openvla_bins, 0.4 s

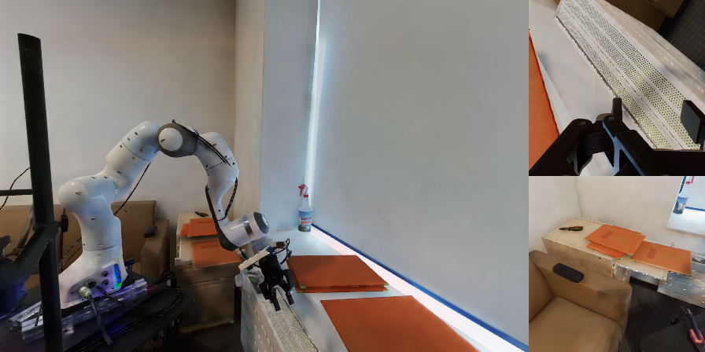R 67 438 737, 33 78 -52, -70 58 42, 55. Camera 546, 3 -99 -11

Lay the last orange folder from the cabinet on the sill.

105 130 155 146 129 161 164
